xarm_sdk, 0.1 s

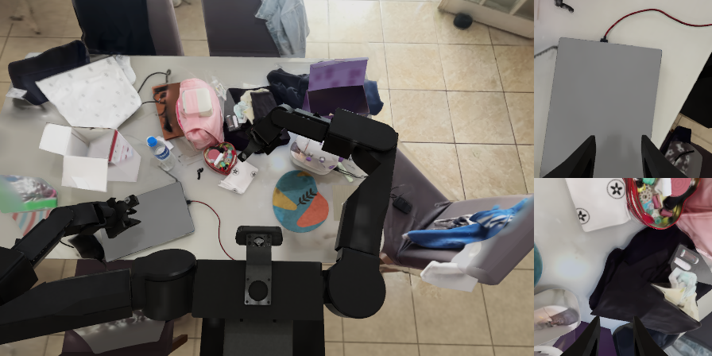R 456 14 212, 22 17 -96, 65 71 27, 26. L 195 396 211, 21 -38 -90, -87 -49 1, 33. Camera 2 -17 1172, 32 0 -95, 2 -100 0
right.set_servo_cartesian([455.7, 13.5, 212.4, 164.1, 3.0, 136.8])
right.set_gripper_position(219)
left.set_servo_cartesian([194.9, 395.6, 210.8, 179.7, -25.6, -60.5])
left.set_gripper_position(285)

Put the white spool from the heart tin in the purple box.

right.set_servo_cartesian([451.9, 48.0, 195.2, 163.7, 1.9, 140.2])
left.set_servo_cartesian([194.9, 395.4, 210.7, 179.7, -25.6, -60.5])
left.set_gripper_position(290)
